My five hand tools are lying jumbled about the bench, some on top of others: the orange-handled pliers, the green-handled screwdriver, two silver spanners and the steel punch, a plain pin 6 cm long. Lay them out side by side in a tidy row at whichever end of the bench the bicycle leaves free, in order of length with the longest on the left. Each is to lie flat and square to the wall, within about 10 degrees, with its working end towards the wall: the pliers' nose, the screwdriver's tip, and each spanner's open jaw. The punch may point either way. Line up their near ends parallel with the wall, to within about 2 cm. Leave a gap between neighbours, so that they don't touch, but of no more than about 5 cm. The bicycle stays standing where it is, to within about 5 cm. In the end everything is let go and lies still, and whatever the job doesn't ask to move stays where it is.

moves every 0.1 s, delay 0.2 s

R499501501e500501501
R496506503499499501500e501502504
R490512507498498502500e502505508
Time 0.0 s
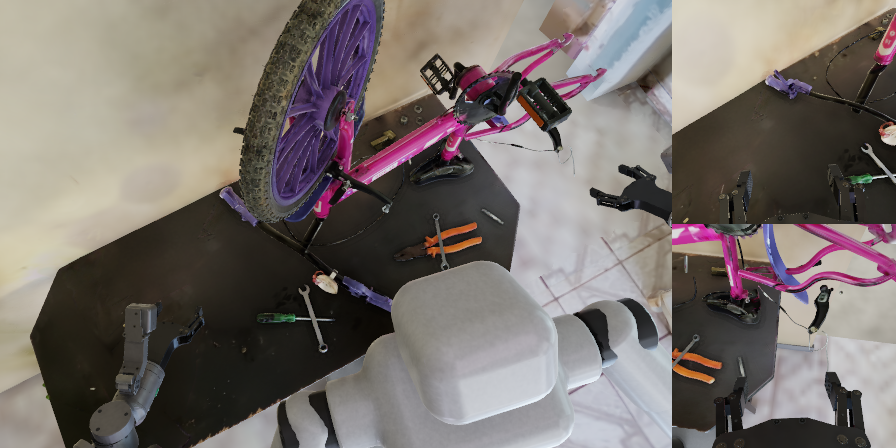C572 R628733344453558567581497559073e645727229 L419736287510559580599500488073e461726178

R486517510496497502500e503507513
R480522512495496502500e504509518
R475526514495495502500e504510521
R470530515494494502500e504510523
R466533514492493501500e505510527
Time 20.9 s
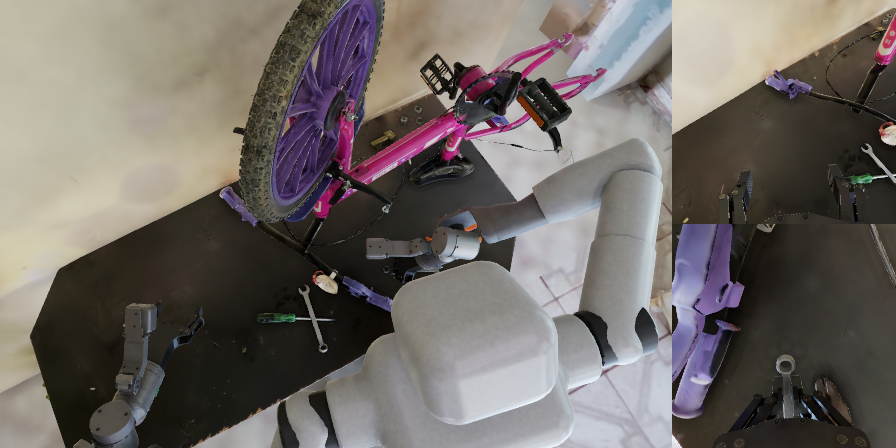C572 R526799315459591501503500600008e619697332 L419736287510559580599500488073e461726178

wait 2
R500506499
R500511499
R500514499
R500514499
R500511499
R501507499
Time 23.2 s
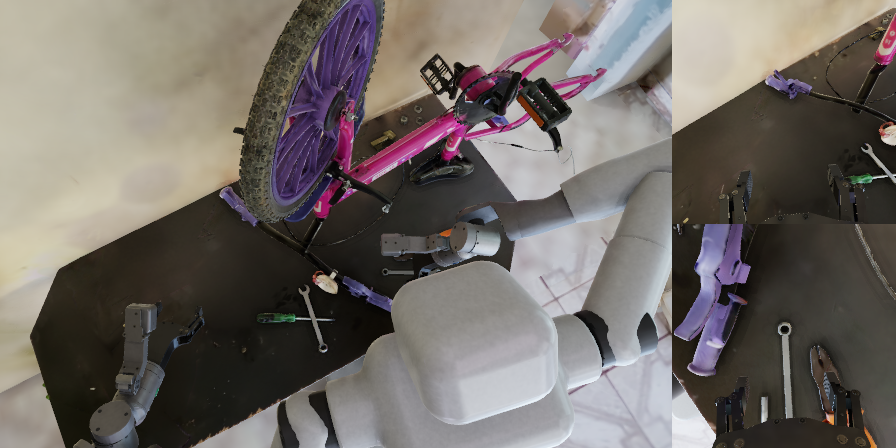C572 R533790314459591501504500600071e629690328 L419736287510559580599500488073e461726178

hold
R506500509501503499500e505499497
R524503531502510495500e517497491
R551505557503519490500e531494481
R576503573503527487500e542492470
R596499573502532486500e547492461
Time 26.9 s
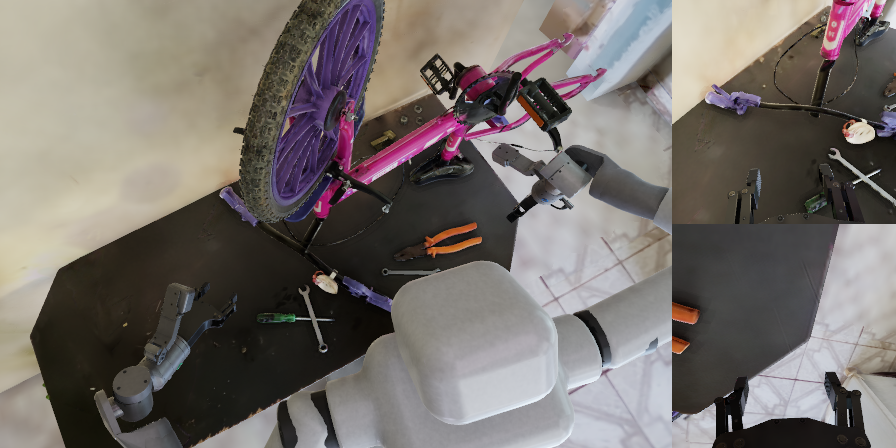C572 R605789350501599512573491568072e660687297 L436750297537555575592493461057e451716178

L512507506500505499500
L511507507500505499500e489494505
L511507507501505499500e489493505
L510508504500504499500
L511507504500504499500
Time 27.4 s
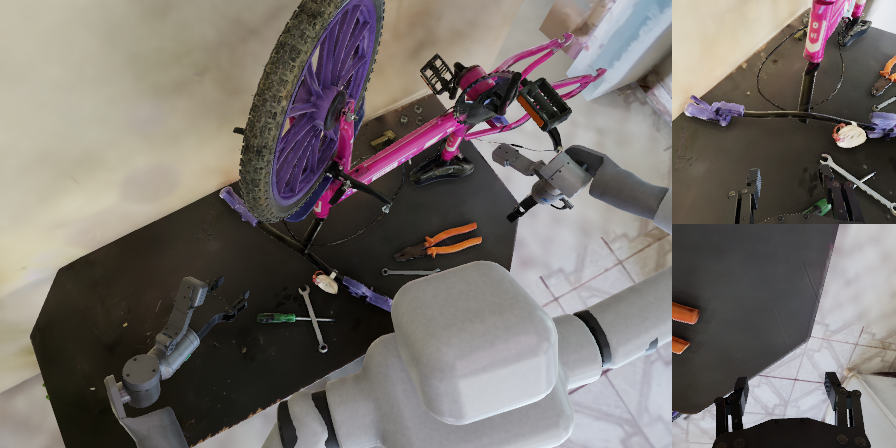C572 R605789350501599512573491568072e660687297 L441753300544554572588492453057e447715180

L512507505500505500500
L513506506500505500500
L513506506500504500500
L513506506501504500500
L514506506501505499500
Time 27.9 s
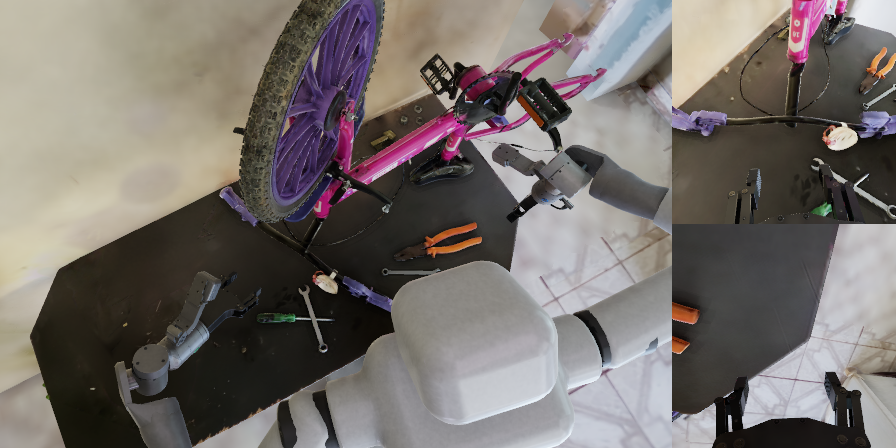C572 R605789350501599512573491568072e660687297 L447757303550553569584491446057e443714182

L513506506500505499500
L511505505500505500500
L512504505501504500500
L513505505501504500500
L514505505500505500500
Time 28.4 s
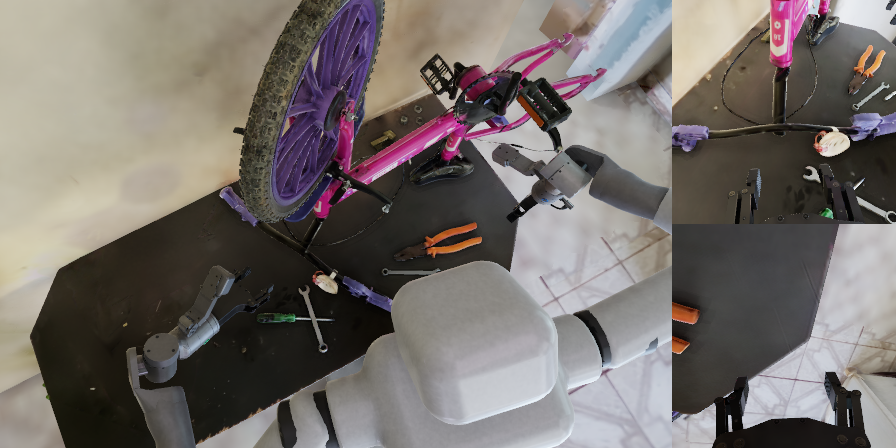C572 R605789350501599512573491568072e660687297 L454760305555552565579491440057e439714186

L514504505500505501500
L514504506501504501500
L515504505501504500500
L515505505500505500500
L514505505500505500500
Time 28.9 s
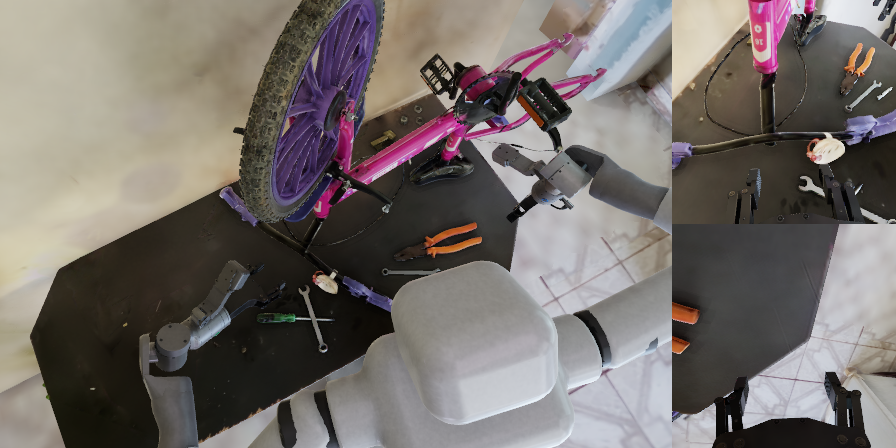C572 R605789350501599512573491568072e660687297 L460762308559552561575492434057e436713189

L513504505501504501500
L513504505501504501500
L515503504501504501500
L515503504500504501500
L515503504500504501500
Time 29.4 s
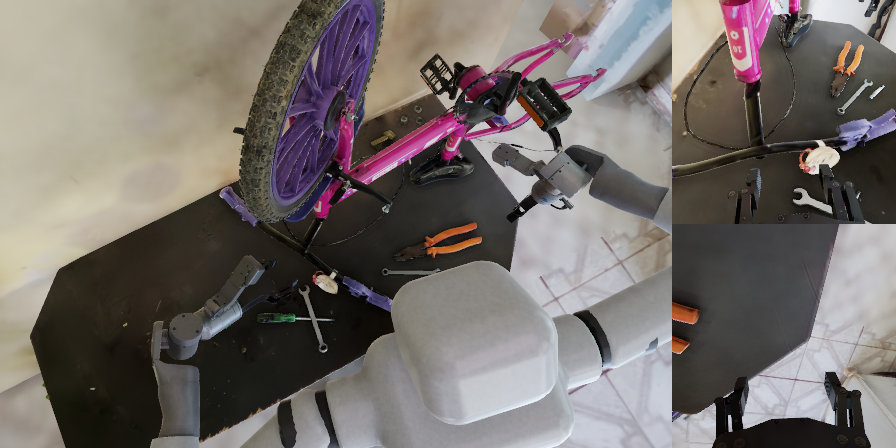C572 R605789350501599512573491568072e660687297 L467764310563552557570494429057e431712193

L515503505500504500500
L515503505501504500500
L514504504501504501500
L514504503500504501500
L514503503500504501500
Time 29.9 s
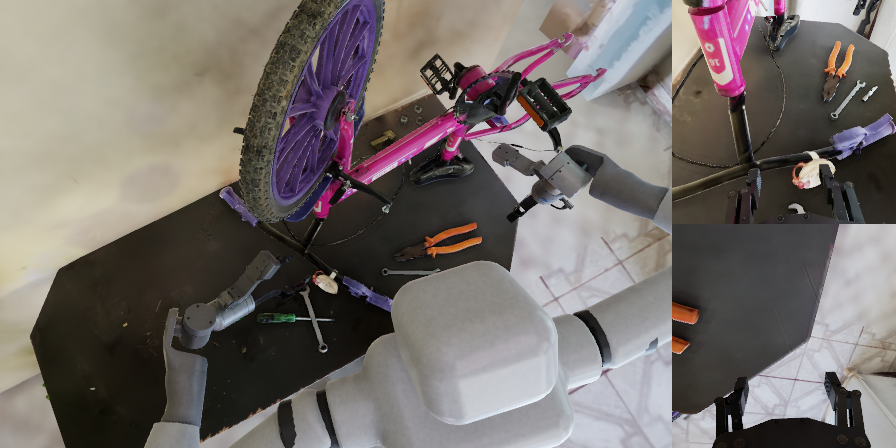C572 R605789350501599512573491568072e660687297 L474766312566552554565495424057e427711199

L515502504500504502500
L515503504500504502500
L515503503500504501500
L515503503501504501500
L515503503501504501500
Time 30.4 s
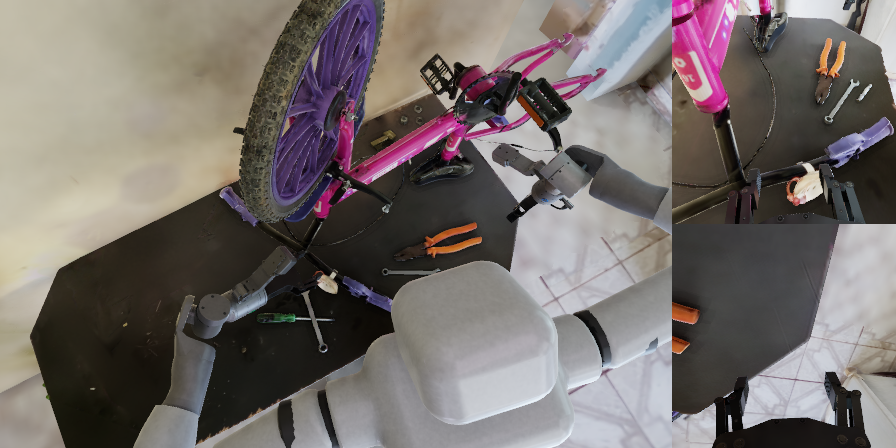C572 R605789350501599512573491568072e660687297 L481768314568554549561497421057e422707205

L511502502500503501500
L511503502500503502500
L513503503500504502500
L515503502500504502500e497505513
L513502504500504502500
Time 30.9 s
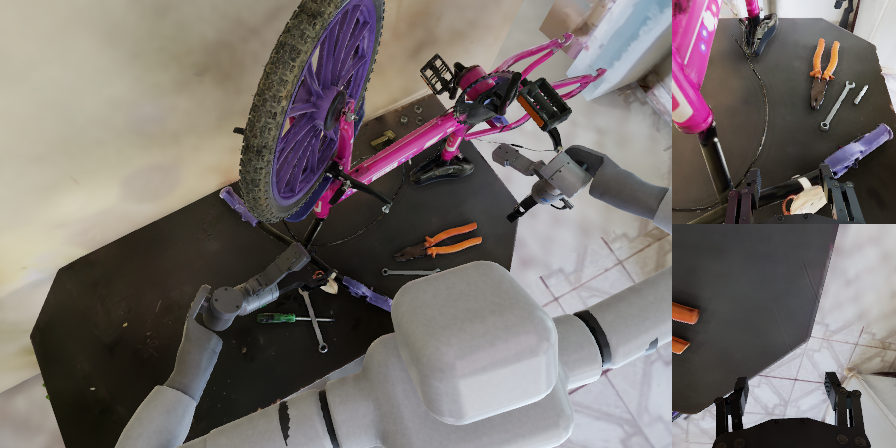C572 R605789350501599512573491568072e660687297 L487769315569555546556498417057e418703213

L516500505501504501500
L515500506501503501500
L516501505501503501500
L511500503
L511500502500502501500
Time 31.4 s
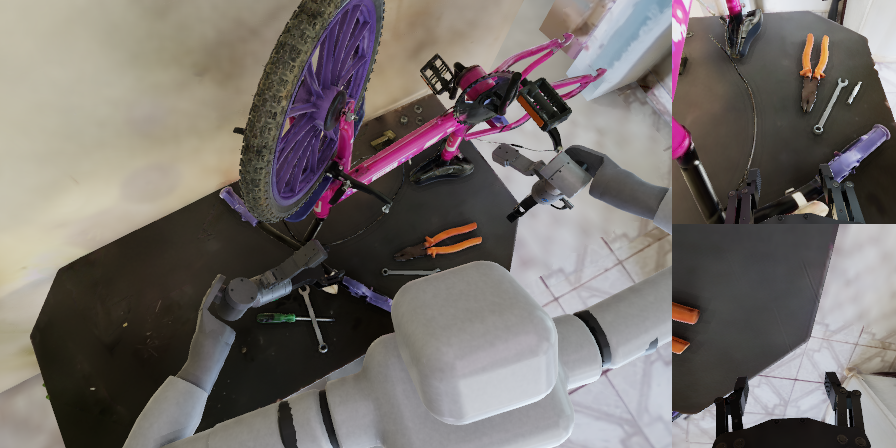C572 R605789350501599512573491568072e660687297 L494772317570558541551500414057e419712217

L512502502500503502500
L516501503500504502500
L516502503500504502500
L516502504501504502500
L516503503500504502500
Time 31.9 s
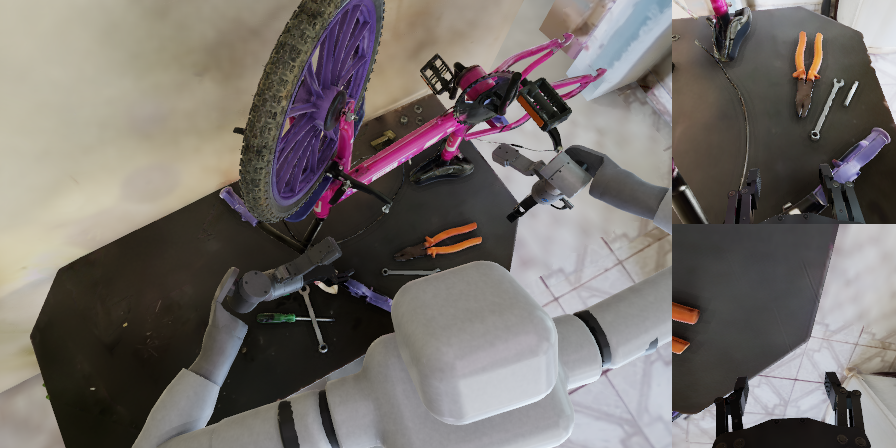C572 R605789350501599512573491568072e660687297 L499773318570561538547502412057e421719219

L516502503500503502500
L515502503500503502500
L515503502500504502500
L515504502500504503500
L515504502500504503500
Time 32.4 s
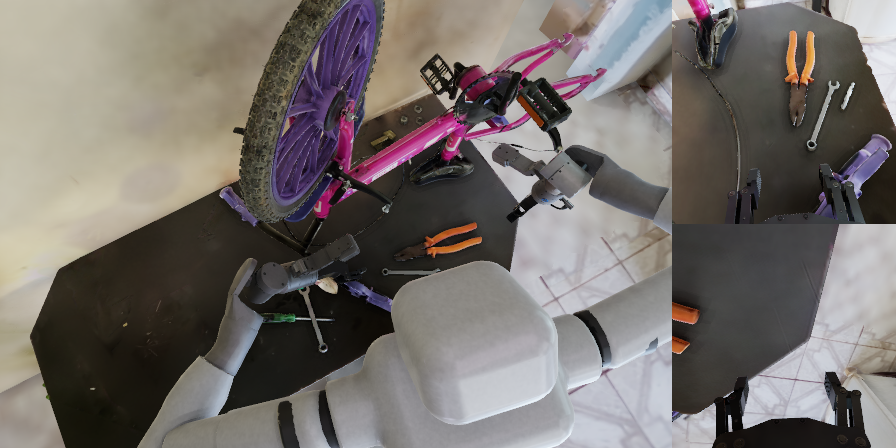C572 R605789350501599512573491568072e660687297 L507775319569564534541504409057e424727226

L516504501500504502500
L515504502499504503500
L514504501499504503500
L514504502500504503500
L514506500499504503500
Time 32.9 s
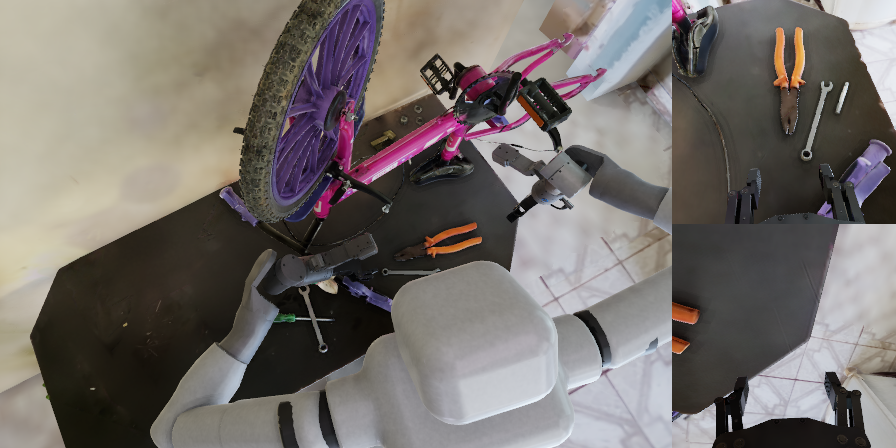C572 R605789350501599512573491568072e660687297 L514778319567568528534505406057e427733233

L515506500499504504500
L514506501499504504500
L515505500499505503500
L514506500499504504500
L510504500500503503500
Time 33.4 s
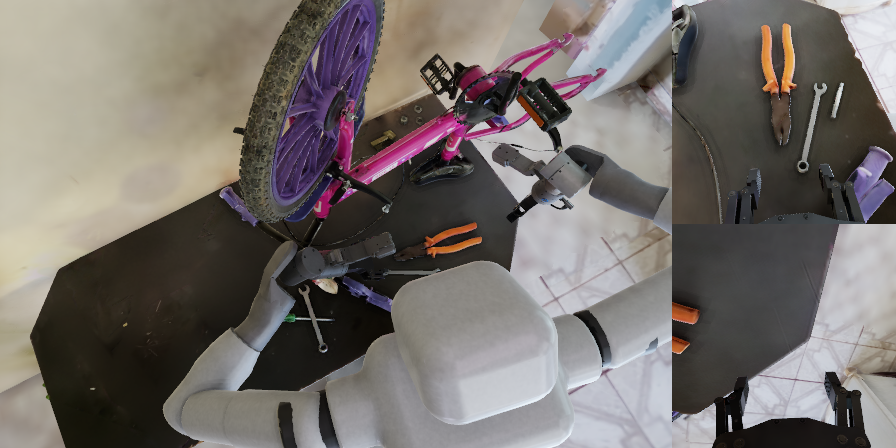C572 R605789350501599512573491568072e660687297 L520781320564573523527506404057e430737241

L510504500500503502500
L510507499499504504500
L513508498498505505500
L513507499499505505500
L513508499499505504500
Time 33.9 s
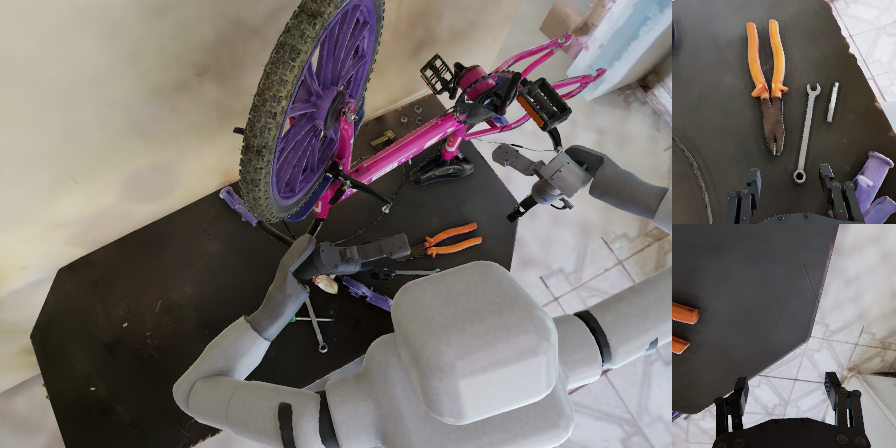C572 R605789350501599512573491568072e660687297 L526784319560578518521506402057e433739248

L511506499499504503500e509505514
L510507498498504504500
L510508497498504505500
L510508497499504505500
L509507498499504504500
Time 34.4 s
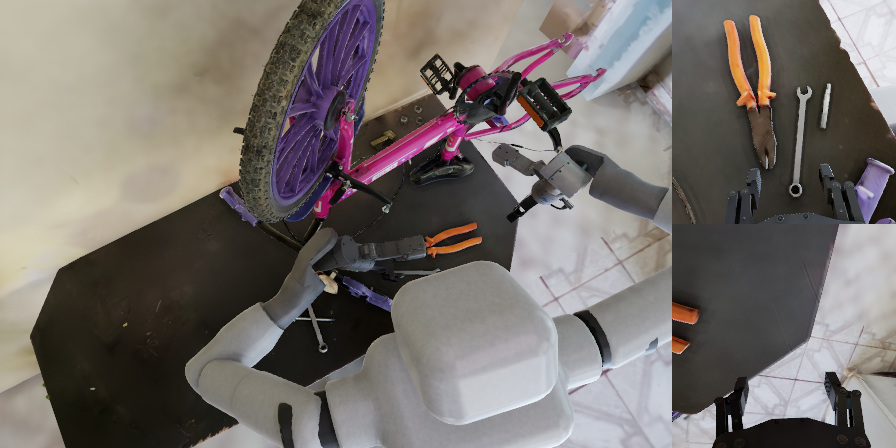C572 R605789350501599512573491568072e660687297 L530787318556582512514505401057e437741256

L508506498499504503500
L507506498499503503500
L505505498499503503500
L504504498499503503500
L504504499499502503500
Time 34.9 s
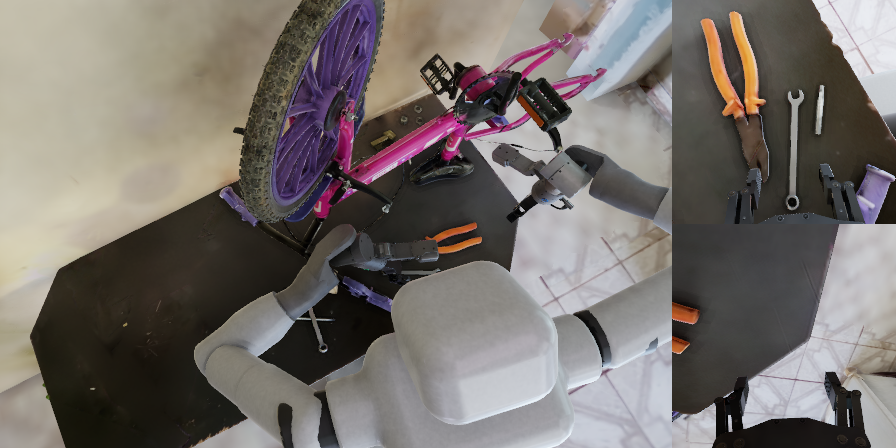C572 R605789350501599512573491568072e660687297 L535791317550586507506504400057e440741263

L504504498499502502500
L504504498499502502500
L503504499499502502500e501494511
L503504499499502502500e501494511
L501504500500502503500
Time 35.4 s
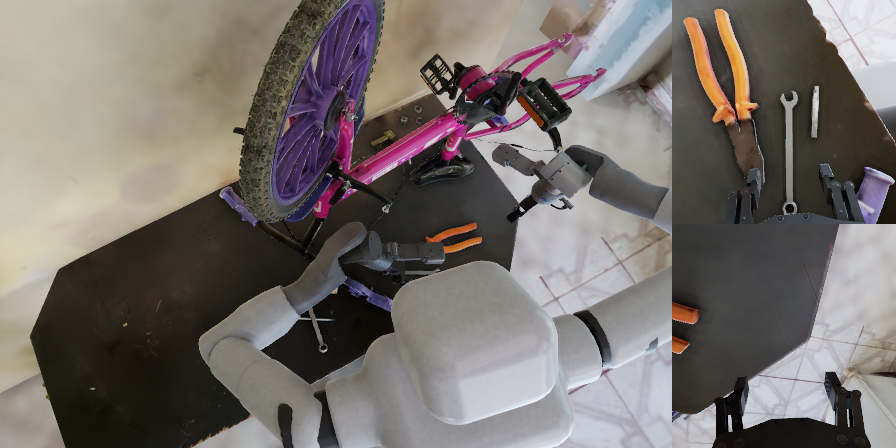C572 R605789350501599512573491568072e660687297 L536793316547588504503503400057e442740267

L503503499
L503502499
L502502499500501501500
L502503499499501502500
L502502499499502502500
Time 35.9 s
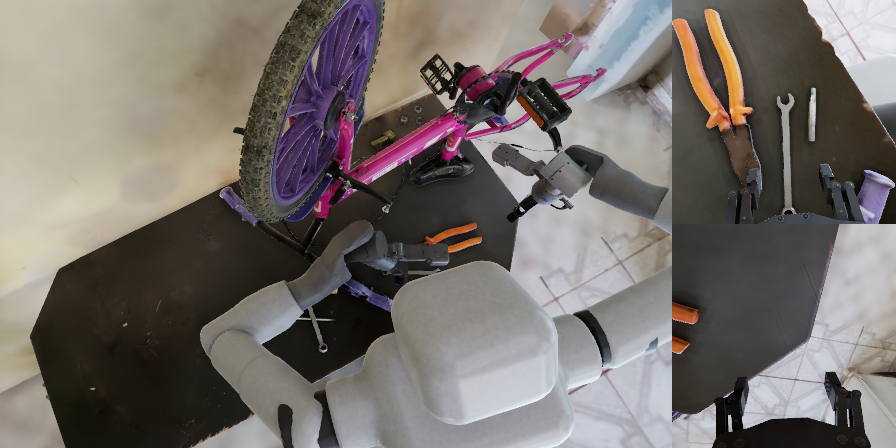C572 R605789350501599512573491568072e660687297 L538795315545589502500502400057e443739270

L502502499
L502502499500501501500
L502503499500501501500e500494508
L502503499499501502500e500493510
L500503500
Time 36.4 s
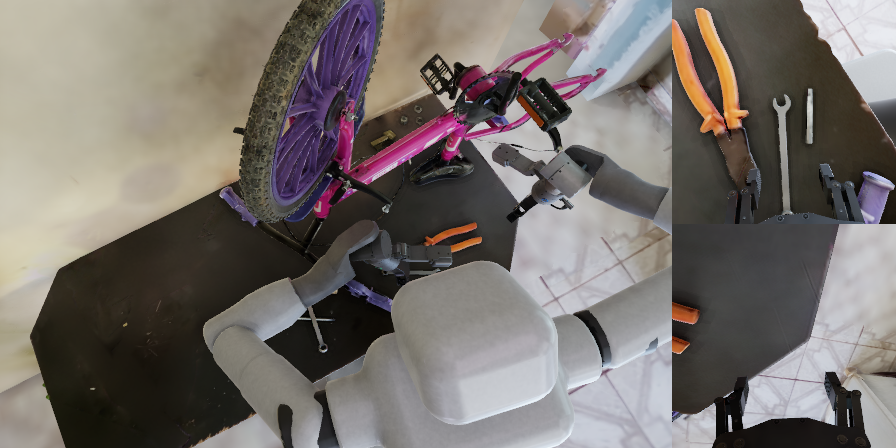C572 R605789350501599512573491568072e660687297 L539796315543590500498501400057e444738272

L502502500500502501500
hold
hold
hold
hold
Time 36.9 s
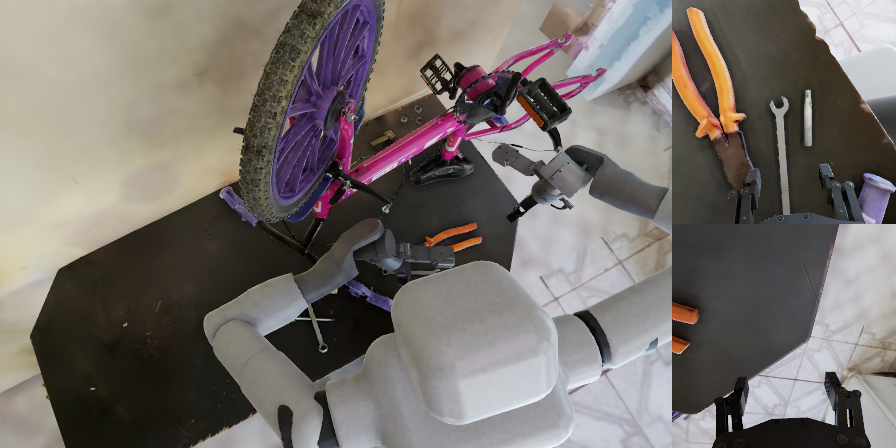C572 R605789350501599512573491568072e660687297 L539797314541591498496500400057e445737275

L501500501500500501476
L501500502500500501476
L501500503500500500485
L501500503
L501500503
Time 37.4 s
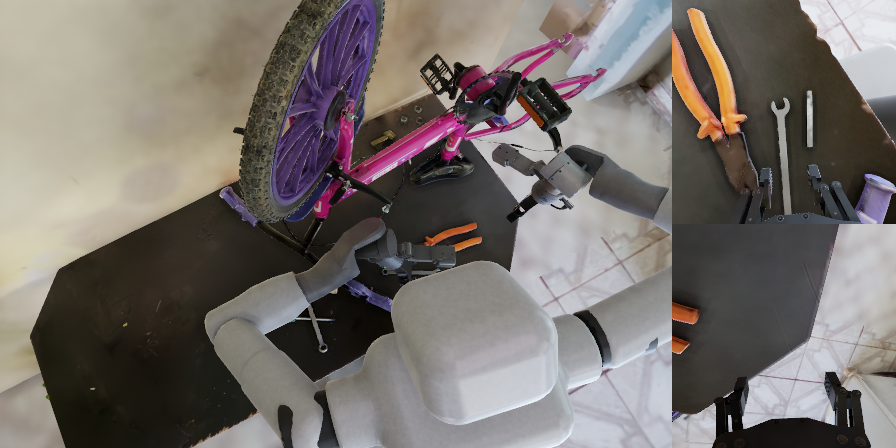C572 R605789350501599512573491568072e660687297 L540797315540591499496500400034e445736276

L501499504
L501499503
L501500502
L501502501e500496504
L500503501e500496503
